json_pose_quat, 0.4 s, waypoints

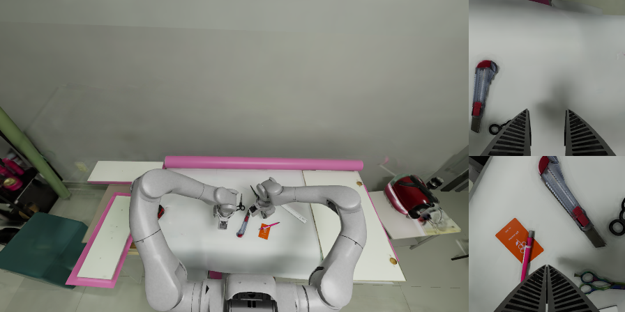R 465 -128 70, 7 -10 -99, 84 54 1, 0. L 434 118 122, 27 14 -95, 3 99 15, 53. Camera -101 58 1227, 66 0 -75, 3 -100 2
{"right": {"position": [0.465, -0.128, 0.070], "rotation": [0.055, 0.479, 0.876, -0.027], "gripper": 0.000}, "left": {"position": [0.434, 0.118, 0.122], "rotation": [0.133, 0.024, 0.988, 0.074], "gripper": 0.053}}

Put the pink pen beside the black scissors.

{"right": {"position": [0.459, -0.148, 0.066], "rotation": [0.055, 0.509, 0.859, -0.029], "gripper": 0.040}, "left": {"rotation": [0.133, 0.024, 0.988, 0.075], "gripper": 0.054}}
